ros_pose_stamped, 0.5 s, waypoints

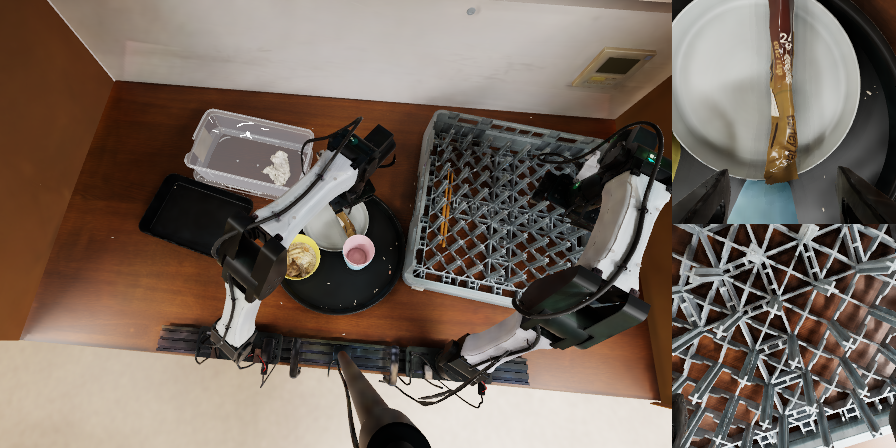R 346 -435 210, 13 -7 -99, -48 -88 0, 93. L 348 27 149, 8 6 -100, 54 -84 -1, 50. Camera 26 31 905, 33 2 -94, 9 -100 1
right_pose: {position: {x: 0.3457, y: -0.4350, z: 0.2101}, orientation: {x: 0.966, y: -0.246, z: 0.074, w: 0.019}}
right_gripper: {position: 0.0925}
left_pose: {position: {x: 0.3476, y: 0.0266, z: 0.1490}, orientation: {x: -0.959, y: -0.279, z: -0.045, w: 0.018}}
left_gripper: {position: 0.0505}

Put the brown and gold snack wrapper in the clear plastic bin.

right_gripper: {position: 0.0924}
left_pose: {position: {x: 0.3405, y: 0.0228, z: 0.0252}, orientation: {x: -0.965, y: -0.264, z: 0.006, w: 0.003}}
left_gripper: {position: 0.0502}
